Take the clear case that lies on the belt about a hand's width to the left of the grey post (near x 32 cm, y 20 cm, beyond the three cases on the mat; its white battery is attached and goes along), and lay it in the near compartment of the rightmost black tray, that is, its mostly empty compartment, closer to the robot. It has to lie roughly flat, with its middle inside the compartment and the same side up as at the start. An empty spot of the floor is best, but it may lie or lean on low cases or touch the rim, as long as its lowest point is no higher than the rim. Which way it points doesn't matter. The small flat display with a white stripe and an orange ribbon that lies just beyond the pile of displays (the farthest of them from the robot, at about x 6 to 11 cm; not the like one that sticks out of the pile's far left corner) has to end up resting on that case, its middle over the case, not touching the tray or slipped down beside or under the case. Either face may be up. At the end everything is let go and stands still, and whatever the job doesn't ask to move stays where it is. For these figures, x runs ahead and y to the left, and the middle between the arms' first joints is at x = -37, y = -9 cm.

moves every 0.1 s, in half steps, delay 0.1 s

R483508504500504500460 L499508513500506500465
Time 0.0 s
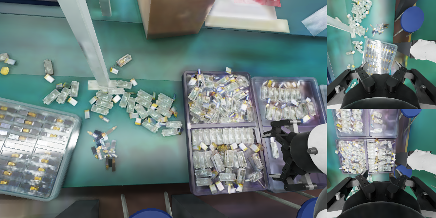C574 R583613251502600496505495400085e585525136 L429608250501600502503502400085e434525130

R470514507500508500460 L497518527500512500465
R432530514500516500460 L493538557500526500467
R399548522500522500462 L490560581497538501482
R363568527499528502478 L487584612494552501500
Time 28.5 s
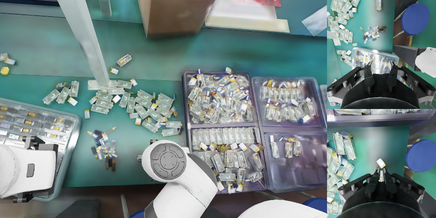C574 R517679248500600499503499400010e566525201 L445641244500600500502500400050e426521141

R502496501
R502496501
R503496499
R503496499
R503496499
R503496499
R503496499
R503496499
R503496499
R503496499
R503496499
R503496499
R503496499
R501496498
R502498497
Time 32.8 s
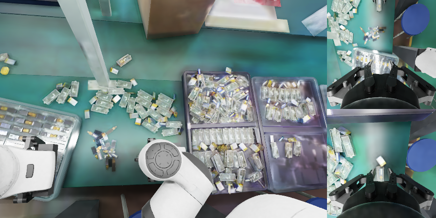C574 R515681248500600499502499400040e564527203 L445641244500600501503501400050e425521141

hold
R500494500
R501492498
R501494498
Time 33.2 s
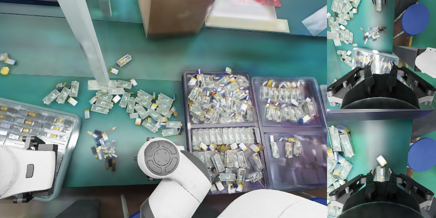C574 R514682249500600498502498400040e564528205 L445641244500600501503501400050e425521141

R503494499
R503494499
R503494499
R503494499
R504494498
R504494498
R504496498
R505496496
R505498496
R502500497
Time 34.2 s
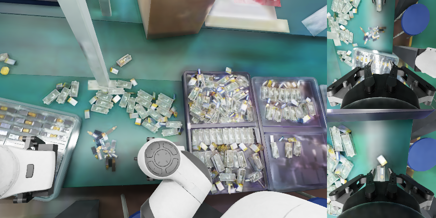C574 R514681249500600499502499400040e564527204 L445641244500600501503501400050e425521141

hold
hold
hold
hold
R500500500500500500460
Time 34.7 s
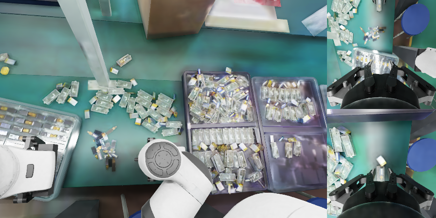C574 R515681248500600499502499400040e564527204 L445641244500600501503501400050e425521141

R500500500500500500460
R500500500500500500463
R500500500500500500478
R500502500500500500478
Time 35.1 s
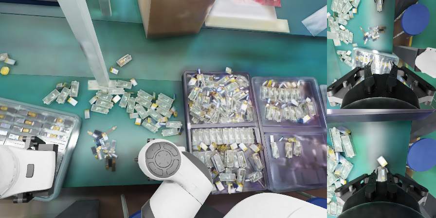C574 R515681248500600499502499400022e564527203 L445641244500600500503500400050e425521141

R500502500500500500478
R500502500
R500502500
R500502500
R500500500
R500486500
R500472500
R500442500
R501414498
R520380494
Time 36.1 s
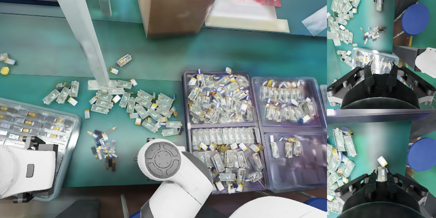C574 R514678249500600500502500400022e565525200 L445641244500600500503500400050e425521141

R542356493
R590368488
R631388483
R666432476
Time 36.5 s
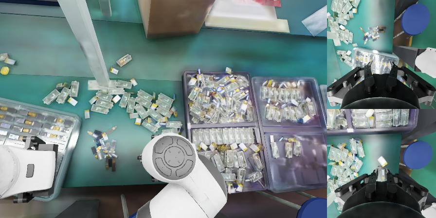C574 R519660249500600499502499400022e573519184 L445641244500600500503500400050e425521141

R682466473
R686488470
R682496470
R676496471
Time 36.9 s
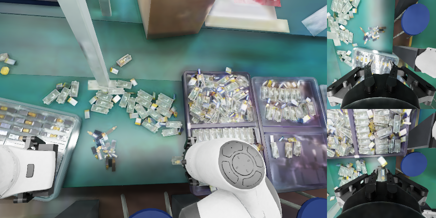C574 R545655247501600500502500400022e582517166 L445641244500600500503500400050e425521141

R674492475
R675490477
R678488479
R681488479
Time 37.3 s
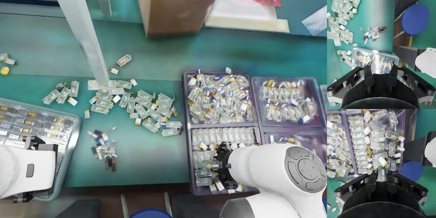C574 R570655244500600499501499400022e587518156 L445641244500600500503500400050e425521141

R681490479
R679490478
R679492478
R679492478501496498490
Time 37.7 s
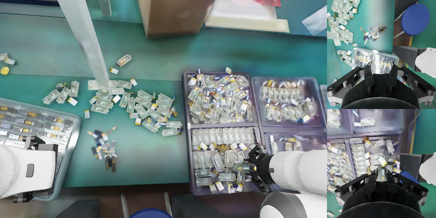C574 R596655242499600500501500400022e588519150 L445641244500600501503501400050e425521141

R681492482
R684492485
R689496489
R686518489495496497490
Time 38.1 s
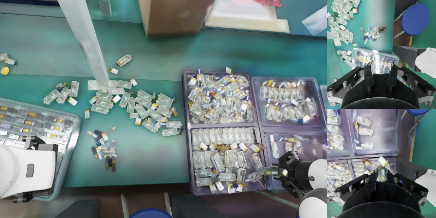C574 R617654239498600503501503400022e588520149 L445641244500600501503501400050e425521141

R686538489493496496490
R655574491490496494490
R626600491489496495490
R580610496488496497490
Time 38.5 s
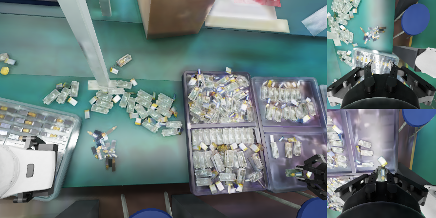C574 R643656237499600505501505400022e594518161 L445641244500600501503501400050e425521141

R551610501489496498490
R535590505490496496490
R526572507490496496490
R525552506492496497490
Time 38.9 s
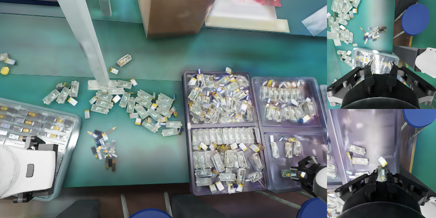C574 R648670235499600503501503400022e599519182 L445641244500600501503501400050e425521141

R521540508
R519534512
R517532511
R517526506
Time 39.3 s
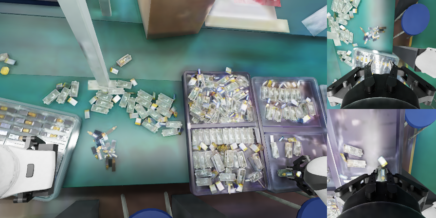C574 R649675236499600501502501400022e600521191 L445641244500600501503501400050e425521141

R520522503
R521516501
R520512503
R517512503
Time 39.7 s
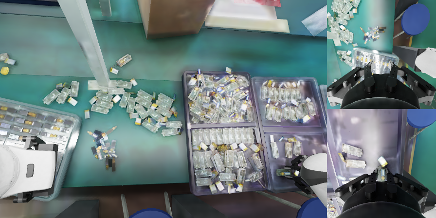C574 R649677236500600500502500400022e600522195 L445641244500600501503501400050e425521141

R517510503
R515510502
R512510500
R507506500
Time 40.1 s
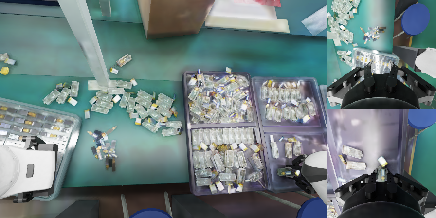C574 R651678236500600500502500400022e600523196 L445641244500600501503501400050e425521141

hold
hold
hold
R502500501500500500518
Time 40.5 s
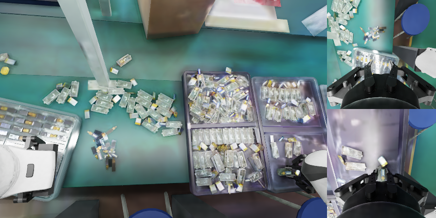C574 R651678236500600500503500400022e601523197 L445641244500600501503500400050e425521141

R502498501500500500518
R502496501500500500518
R500494500500500500510
R498482499
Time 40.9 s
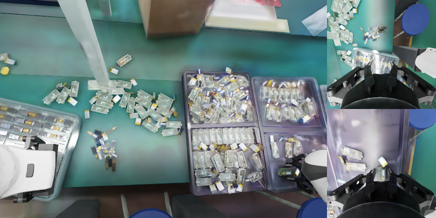C574 R651678237500600500503500400040e601523197 L445641244500600500503500400050e425521141

R497470498
R495444497
R489418498
R480394502
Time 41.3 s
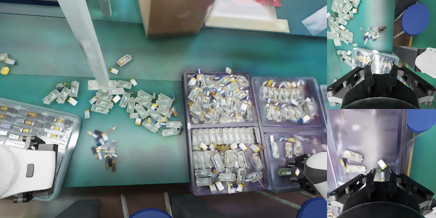C574 R654677236501600498504498400040e601523197 L445641244500600500503500400050e425521141

R473378505507502504500
R470382503508502505500
R472394496508502503500
R478418491506502501500
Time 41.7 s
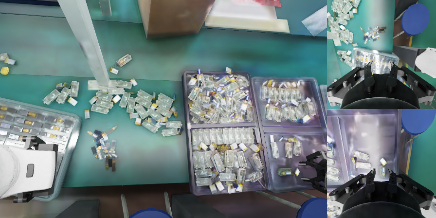C574 R654663238501600498503498400040e599519179 L445641244500600500503500400050e425521141

R481438486
R481462486
R481476486
R481486486
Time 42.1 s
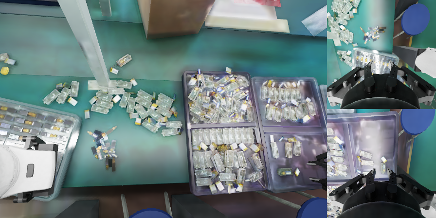C574 R654655238500600501503501400040e597518168 L445641244500600500503500400050e425521141

R482488484
R483488485
R485488483
R484488488
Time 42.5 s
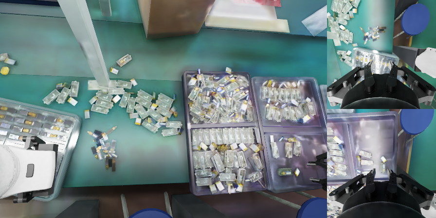C574 R653655238500600500503500400040e596518167 L445641244500600500503500400050e425521141

R486488492
R489490495
R495494497
hold
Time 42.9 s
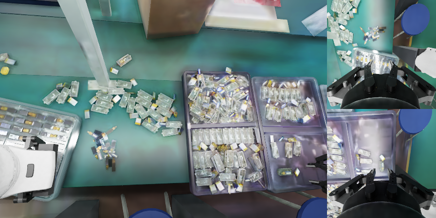C574 R651653237500600500502500400040e596518164 L445641244500600500503500400050e425521141

hold
R504504500
R506504501
R503504502
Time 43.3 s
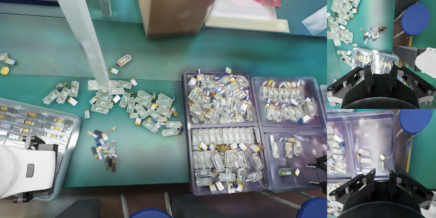C574 R651653236500600501502501400040e595518162 L445641244500600500503500400050e425521141

R503504502
R503504502
R503504502
R503504502
R503504502
R503504502
R503504502
R505502503
R504502505
R504500505
R502500504
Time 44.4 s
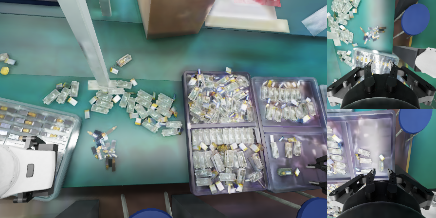C574 R651653236500600500502500400040e595518163 L445641244500600500503500400050e425521141

R502500504
hold
hold
hold
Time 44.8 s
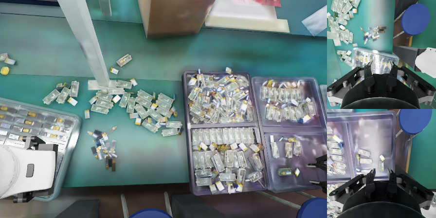C574 R651653236500600500502500400040e596518163 L445641244500600500503500400050e425521141

hold
hold
hold
hold
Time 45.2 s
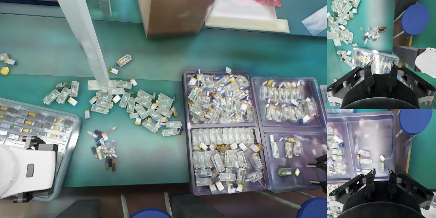C574 R652653236501600500503500400040e596518163 L445641244500600500503500400050e425521141

hold
hold
hold
hold
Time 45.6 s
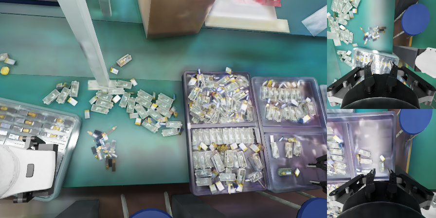C574 R652653236501600500503500400040e596518163 L445641244500600500503500400050e425521141

hold
hold
hold
hold
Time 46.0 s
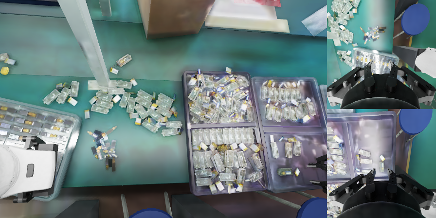C574 R652653236501600500503500400040e596518163 L445641244500600500503500400050e425521141

done
